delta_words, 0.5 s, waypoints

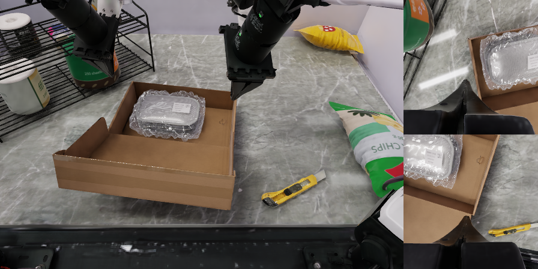R 69 328 416, -19 87 45, 98 13 16, 0. L -187 362 525, 22 85 47, 95 -7 -32, 0. Camera 495, 2 73 68, 100 -3 0

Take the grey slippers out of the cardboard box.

R right 5 down 34 away 65 tipaway 2 cw 1 tipright 1 L right 6 down 2 near 8 tipnear 2 cw 1 tipright 1 open 1
